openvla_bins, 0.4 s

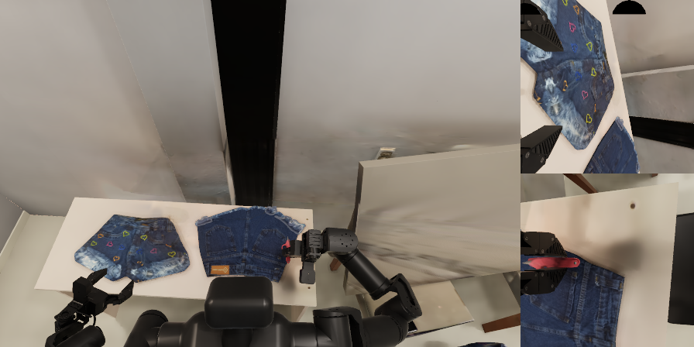R 119 331 1279, -20 36 91, -98 -15 -16, 17. L -515 376 1167, 26 -32 91, 94 32 -15, 108. Camera 1304, 1 -56 -83

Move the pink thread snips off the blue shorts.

145 145 125 125 139 131 0 128 128 128 128 128 128 255
